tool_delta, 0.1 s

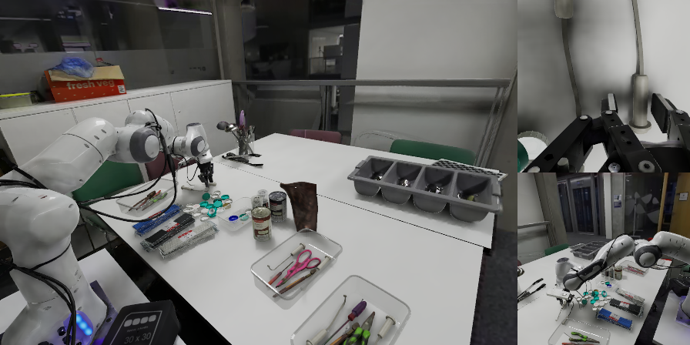R -313 604 1230, 4 99 13, 29 -14 95, 40. Camera 627, -3 41 91, 100 7 0

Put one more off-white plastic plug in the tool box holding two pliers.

R500509504497500500501
